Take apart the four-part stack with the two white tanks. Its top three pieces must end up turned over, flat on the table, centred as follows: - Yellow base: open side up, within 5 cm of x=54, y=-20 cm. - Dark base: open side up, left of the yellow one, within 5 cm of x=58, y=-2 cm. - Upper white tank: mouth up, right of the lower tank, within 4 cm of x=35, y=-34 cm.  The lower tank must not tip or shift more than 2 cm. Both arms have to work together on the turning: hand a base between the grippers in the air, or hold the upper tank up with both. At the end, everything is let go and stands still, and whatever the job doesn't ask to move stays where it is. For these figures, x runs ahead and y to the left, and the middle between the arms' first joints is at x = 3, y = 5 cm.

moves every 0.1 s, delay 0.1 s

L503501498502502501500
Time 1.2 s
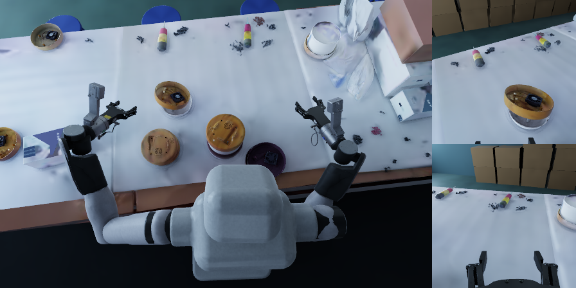C572 R588726372467528590594505533070e584751250 L408724367529559576593500464071e406725247

L507501496503504503500
L516504490507508506500
L522505486511512508500
L530510481513516510500e510506466
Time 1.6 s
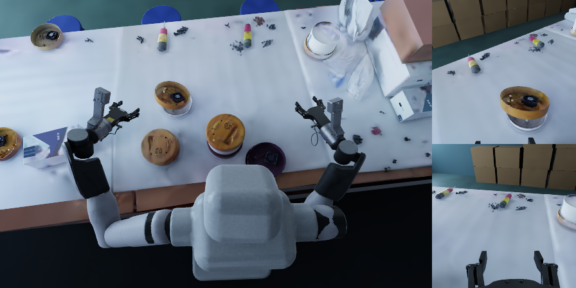C572 R588726372467528590594505533070e584751250 L414724364533553578588513454071e409727242

L534510478515519513500e510504464
L535512476516520513500
L535512476516519513500
L535512476516519513500
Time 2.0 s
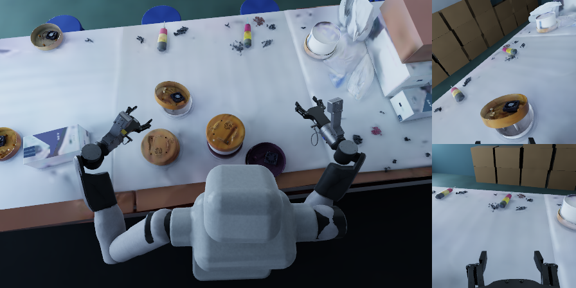C572 R588726372467528590594505533070e584751250 L428727356546541578566543438071e414729230

L537510476516519513500e506496475
L536512477517518512500e507495476
L538516476518518512500
L538517476520517510495
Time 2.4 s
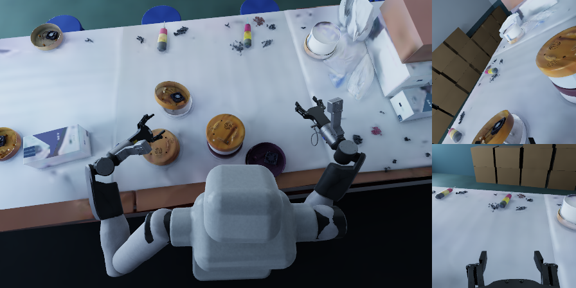C572 R588726372467528590594505533070e584751250 L443731347560532574537571440071e420730221

L539516476521516509495
L538518476522515508492
L539518476522514507495
L539517477522514507493
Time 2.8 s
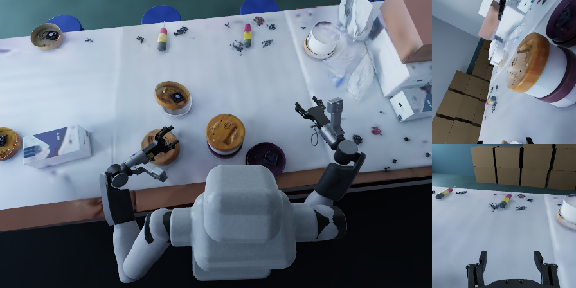C572 R588726372467528590594505533070e584751250 L460738337573519566511591461062e430735218

L538514478523515507495
L532511482520512505494
L528509486517510504500
L524511483513510505500e466479492
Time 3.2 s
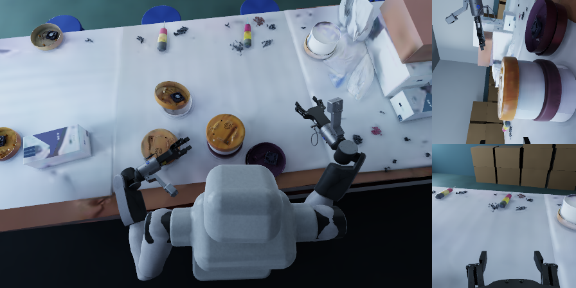C572 R588726372467528590594505533070e584751250 L472742332580509559498599487055e437739218

L521511483510509504500e476485495
L513507488505506502500e488492498
L504503495
hold
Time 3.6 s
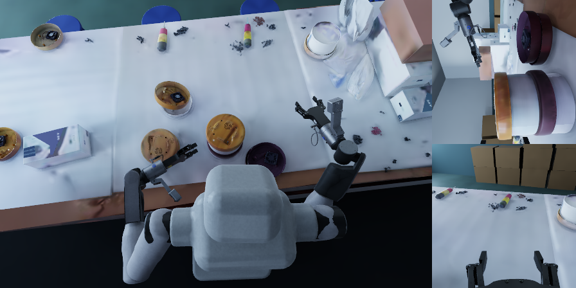C572 R588726372467528590594505533070e584751250 L477744327585507553493600496055e430735216

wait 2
L507501502
L514501505498500501500
L523499510e479491508
L530500512498501502500e475491513
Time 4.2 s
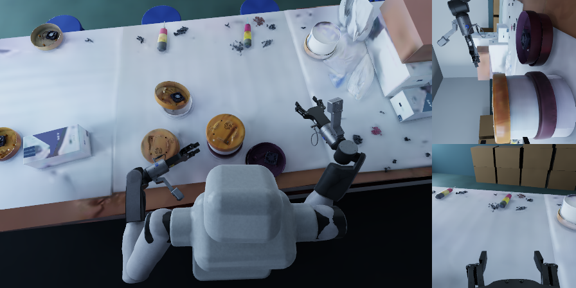C572 R588726372467528590594505533070e584751250 L481745330584509554493600494055e428735217

L528502508498502502500
L521499508
L513499507e490498510
L509499505e487495508
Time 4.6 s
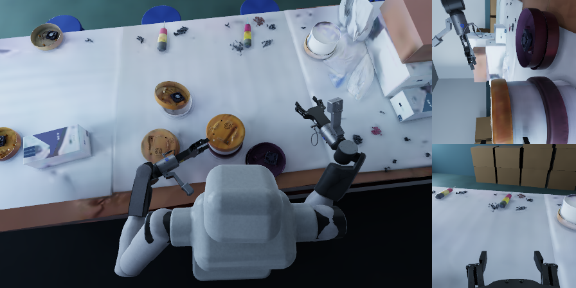C572 R588726372467528590594505533070e584751250 L490746334584511553492599493055e423733221

L505501501
L502499501
L500499501500500500460
L500499501500500500460
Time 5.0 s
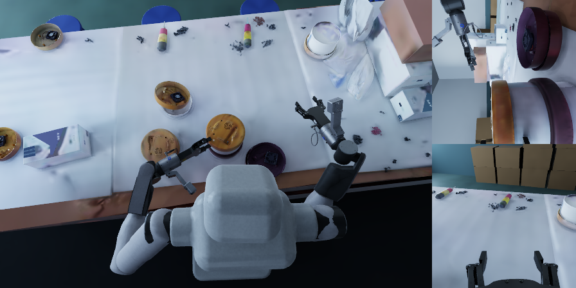C572 R588726372467528590594505533070e584751250 L491746334585511552491599493042e421732223

L500499501500500500460
L500499501500500500468
L500500501500500500468
L500500500500500500468
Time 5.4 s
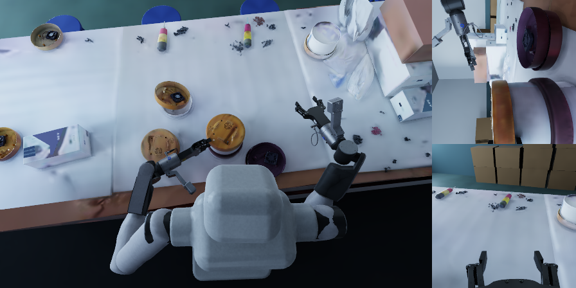C572 R588726372467528590594505533070e584751250 L491746334585511552491599492033e420732223

L500497500
L500494500
L500486500
L500480500
L500473499e484487501
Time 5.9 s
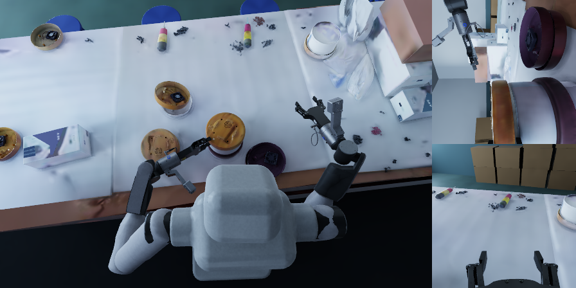C572 R588726372467528590594505533070e584751250 L491741335584512552491599492033e418730223

L500469499e482485502
L500476498
L500484498
L500493499
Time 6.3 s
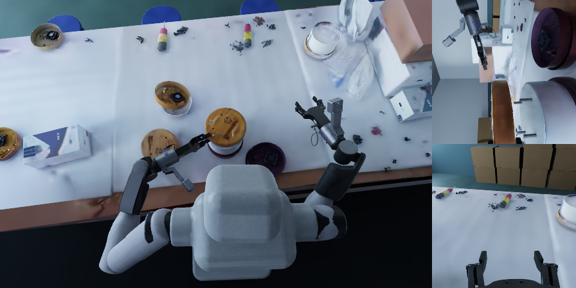C572 R588726372467528590594505533070e584751250 L491732335585511552491599492033e414727224

L500497499
hold
hold
R500500501 L504496502498499498490
R500500502499499500500 L508494505495499496490
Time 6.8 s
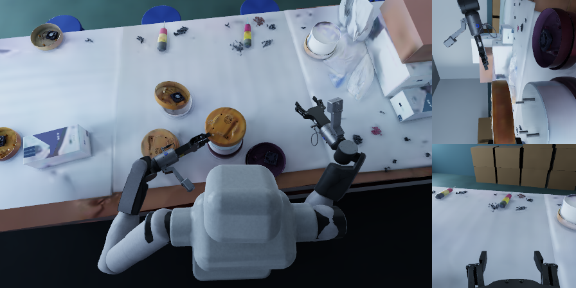C572 R588726372467528590594505533070e585750251 L491731335584511553492599491033e413727226

R501499505498497500494 L517489510489499493490
R501498507498496500494 L524485515484499490490
R502498509498495500490 L530483517481499487490
R502498510497495500493 L532483519477498485490
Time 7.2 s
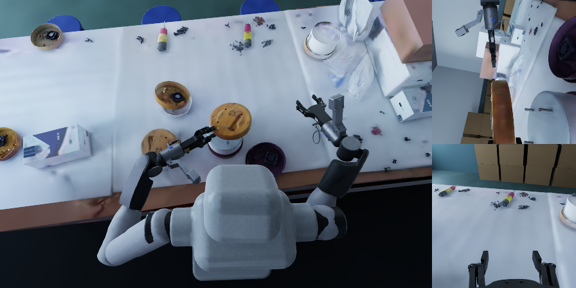C572 R588725374462530587592506538063e590749254 L499726341584511553508594468033e413729233

R503498510497495499489 L533483519476498484490
R502497510497494499492 L532483518477498484490
R503497510496494500489 L531485519476498483490
R503497511497495500493 L530486519475498483490
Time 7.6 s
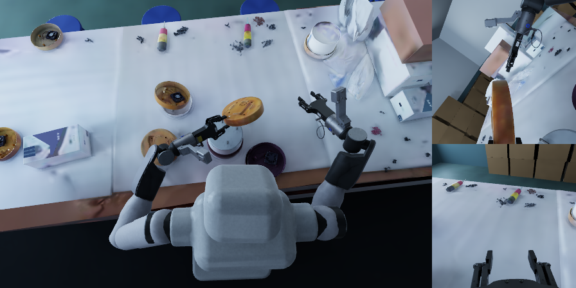C572 R589725378455535582589508545050e597746260 L511722350584510553531571437033e420737245

R503497511497495500490 L528489518476498483490
R502498510497494500493 L526490516476498483490
R503497511497495499489e525485511 L522496513475498484490
R503497511497495499492e526483510 L519498512475498484490
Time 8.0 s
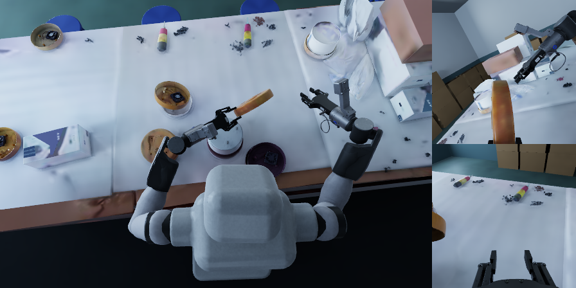C572 R589724382449538577585510552038e605742266 L521719357585509553547533418033e432744253

R501499508497495499491 L517501511475498483490
R498499507497496500494 L517502511475498483490
R492500504 L515503512475497483490
R488500502 L515502512475497483490
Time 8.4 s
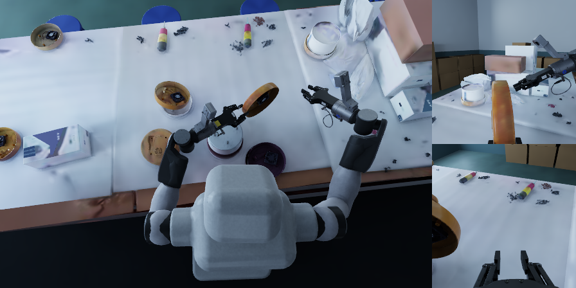C572 R589724385445541573582512555029e610738269 L528721361585508552553488416033e446749256

R484501500e501500498 L515503511474498483490
R483502499e500501497 L515503512474498483490
R483504497 L514501513475497483490
R482503498 L515501512475497483490e537498503
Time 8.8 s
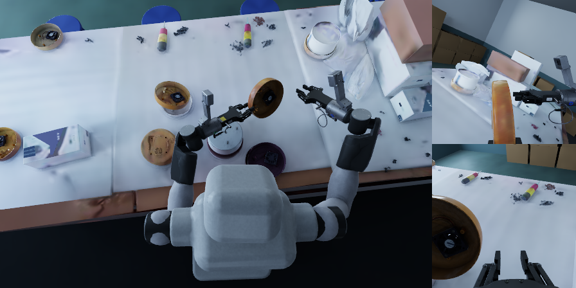C572 R583724385445541573582512555029e609739269 L534724365585507552547445431033e463750257

R483503498 L513501510477497485490e529497504
R485503498 L511503509481498488490
R490502499 L508500506488499491490
R493501499 L505499504492499494490
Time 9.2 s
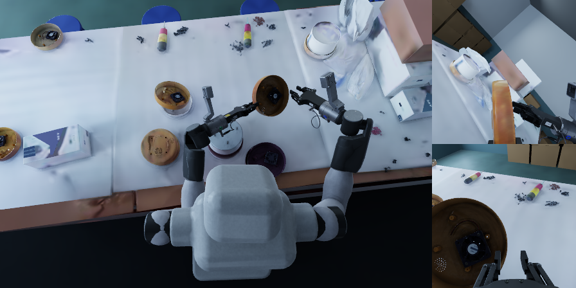C572 R577725384445541573582512556029e607740269 L539725369585506552536421451033e474749258

R497501499 L502499503496499497490
L501498501
L501497500
L501497500
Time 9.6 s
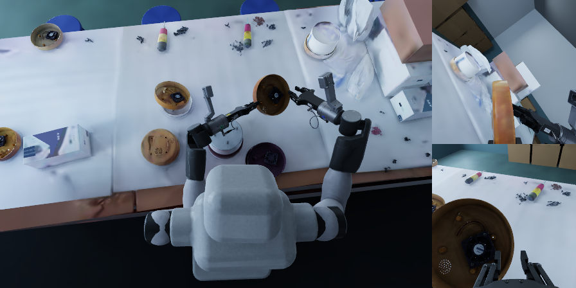C572 R576725384445541573582512556029e606741269 L539726369585506553534418454033e476749259

L501497500
L501497500
L500498501
L500498500
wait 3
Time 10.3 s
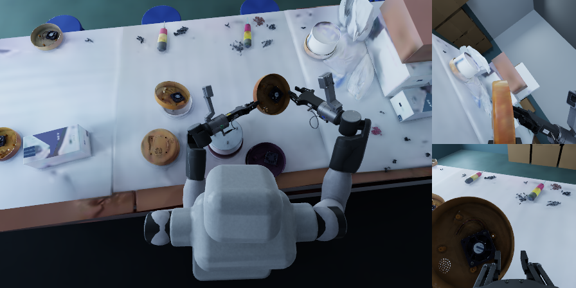C572 R576725384445541573582512556029e606741269 L539725369585505553534418454033e476749259

hold
R499502504499499500500
R498505508
R496508514
R493510518499499500500
R490509517
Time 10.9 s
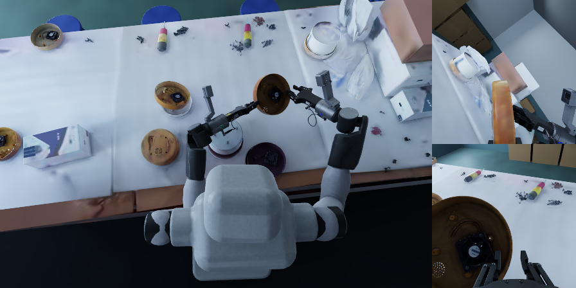C572 R574729388444543571582513556029e605740272 L539725369585505553534418454033e476749259

R491506515
R492504511
R495503508
R498501504500500500471
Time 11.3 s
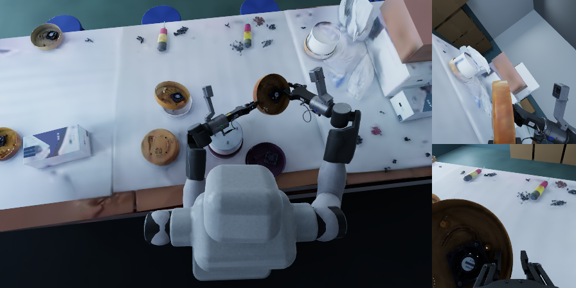C572 R571731393444543571581513557029e604740275 L539725369585505553534418454033e476749259

R499500501500500500471
R500499501500500500484
hold
hold
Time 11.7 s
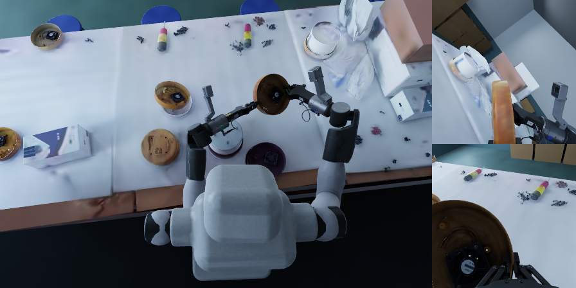C572 R571731393444543570581513557005e603740276 L539725369585505553534418454033e475749259

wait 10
L498500499500500500518
L496500498500500500518
L485498492501500501519e477504496
R499499499 L475498487502500503507e466505492
R503508501497500497497 L462505480508501510500
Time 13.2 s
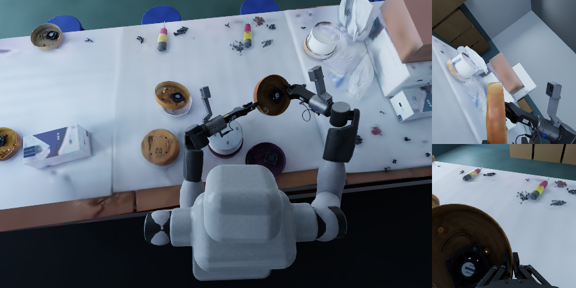C572 R571732393444543571582513556004e604739276 L534723366585505552534419452053e467750256

R507516503493500494497 L455507475513502514500
R512528506488500489497 L449512474517502519500
R517535508485500485497 L449513472519503521500e411480476
R521538506484500484497 L449516471519504522500e415470472
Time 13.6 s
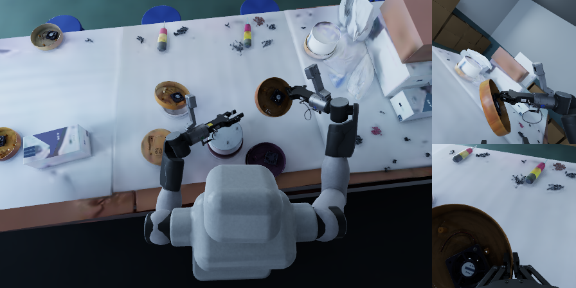C572 R576743395453562563584509554004e609734280 L515725354585512551548442434054e442747247

R524538504484500485497 L449518471519504522500
R528538499485500486497 L451521473518504520490
R532537494487500487497 L454525473516505519490
R525539491490500490497 L458527475514505518483
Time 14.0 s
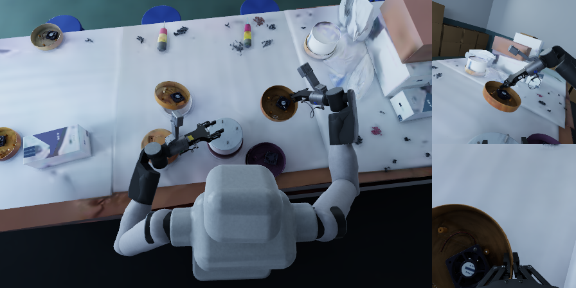C572 R588759395468582548585502553004e615726286 L496732342584523550554478419045e418733234

R517541491493500493497 L460527477513505517488
R504540493496500497497 L471521484509503512491
R496539494 L480516490505501507500
R493531495 L490508495502501503500
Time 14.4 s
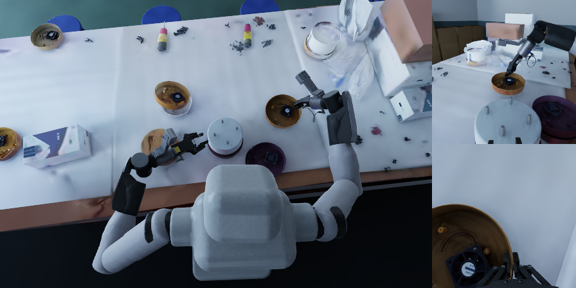C572 R592774393474586544585499553004e615726286 L485739335582530549551499414031e410723224

R496522496 L495504499
R498512498 L498501501
R498507499 L498501501
R498504499 L498501501
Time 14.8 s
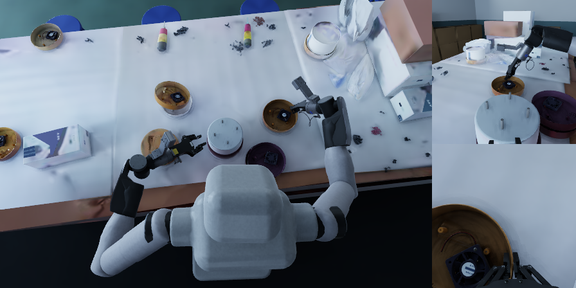C572 R591780393473586543585500553004e613729284 L484740334582530549551500414031e410722223

R499503499 L498501501
R499503499
R499502499
R499502499
R499502499
R499502499
R499502499
R499502499
R499502499
R500502499
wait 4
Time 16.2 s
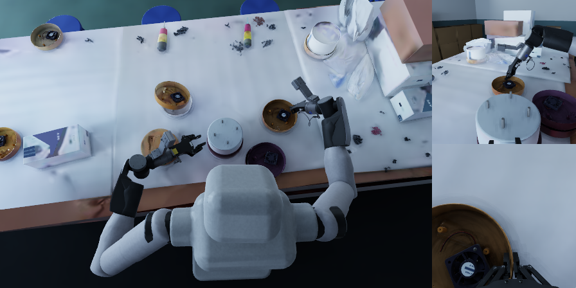C572 R591780392473586543585500553004e613729284 L484740335582531549551500414031e410722223

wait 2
R500500500500500500514 L506502503
R500500500500500500507 L511504506501500498500
R500495499500500500520 L521507511502500496500
R502492499500500500515 L527509515503500495500
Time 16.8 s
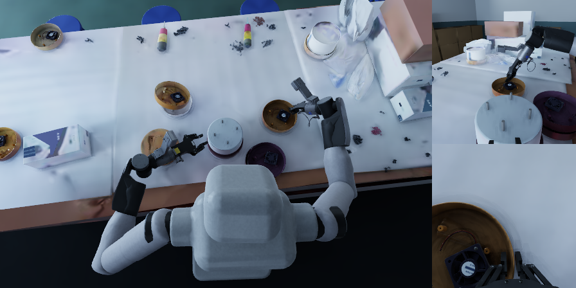C572 R591781392474587542585500553016e614729284 L487742337582528550552500415031e412725226

R506479494501500500510 L530508515503501494500
R510467489503500501500 L528507515503500495500
R516454490509500504500 L523505512502500497500
R520450490513500507500 L518502508
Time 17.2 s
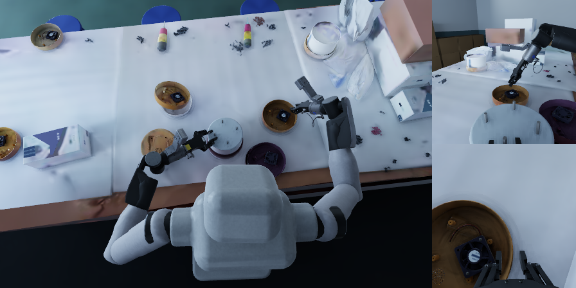C572 R593769388470584546585501553026e617728279 L498746343583522551552500414031e416732232

R518460492512500506500 L512500506
R514471494509501505500 L508500504
R506485497505500503500 L505500502500500499469
R503494499 L502500501500500499469
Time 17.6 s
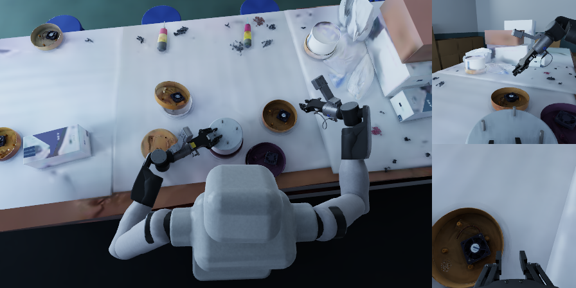C572 R599757386465574557585500553026e621728272 L501746345584521551552500414018e418734234

R500497500 L501499500500500500482
R500496500 L501499500500500500495
R501496501 L501500500500501500495
R501496501 L501500500500501500495
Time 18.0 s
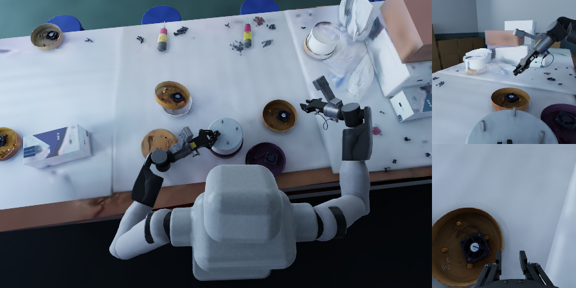C572 R599757386464574557585500553026e621728271 L501746345584521550552500414006e418734235

R501497501 L501496500
R500498501 L501492500
L500481500
L500472501
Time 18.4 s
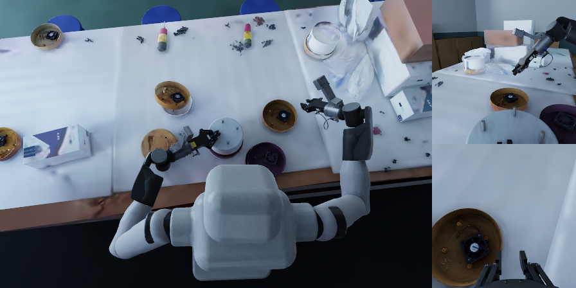C572 R599757386464574557585500553026e621728271 L501744345584522550551499414006e417734235

L500472501
L500477501
L500487501
L500494500
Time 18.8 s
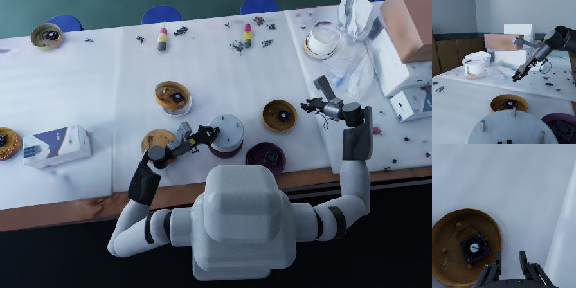C572 R599757386464574557585500553026e621728271 L501735345584521550551500414006e417734236

L500498500
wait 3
R499496499501500501500 L505496503498499498495
R498493498503500503500 L509494506496499497495
R495485494507499506500 L518489510491498493495
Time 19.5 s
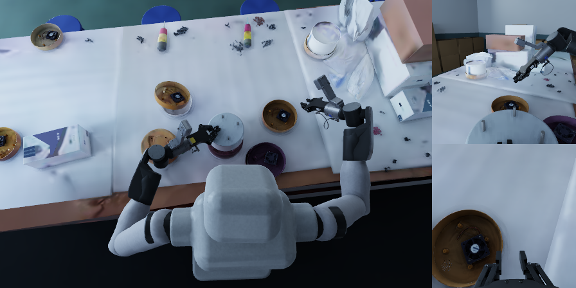C572 R598755386463572559585500553026e621729269 L503734346584521550552496415006e419736239

R493480492509499508500 L523486516486497489495
R492474490512499511500 L527483518481497485495
R490470488513498512500 L527482519478496483495
R491470487513498513500 L526481518477496482495
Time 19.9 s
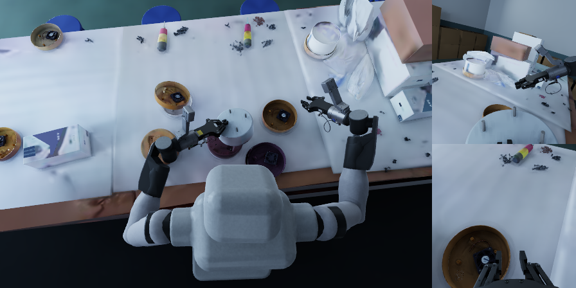C572 R594743383451555568583504556026e617734263 L512729353585518550553463424006e431743247

R491469488514499513500 L525482517476496482495
R491470488514499513500 L522484517476496481495
R490469488514498513500 L521486516476496481495
R491469489514499512500 L519491515474496481495e561503514
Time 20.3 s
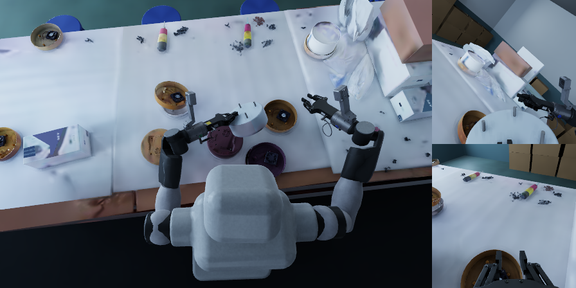C572 R590729378440529575580508560026e610740257 L521725359586515549542426448006e455750255

R490469489513499512500 L519491514474497480495e541498513
R487475490510499510500 L518498514474498482495
R487481492509499508500 L518499513474499482495
R484489494505499505500e490505492 L518497512474499481495e510497510
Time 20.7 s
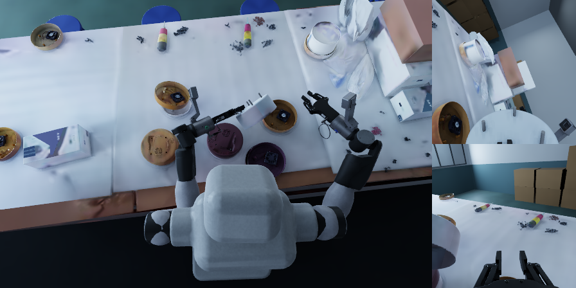C572 R585717374436507577577509563026e602745254 L528723365588508547518403482006e472750260

R482496496e493503492 L516501513474498483495e496499510
R478500496 L518504511474499485495
R478500497 L519503511474500484495
R480501497 L517499510478499484495e497499509
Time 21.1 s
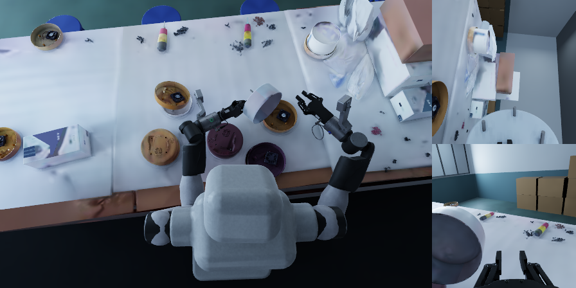C572 R578715373436505577577510563026e599746252 L534723370588503548492403521006e474749263

R483501497 L515501509481499487495e495499507
R488501498 L511502505487500492495
R492501499 L507501503492501495495
R496502500 L504498501496500497495e490501504
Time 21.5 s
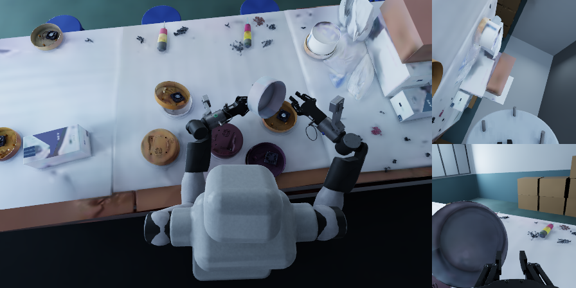C572 R573715372436505577577510563026e596747251 L538724373588500548478411540006e473748265

R498503500 L501499501e489501503
R500503500
R500502500 L502498500
L502498500
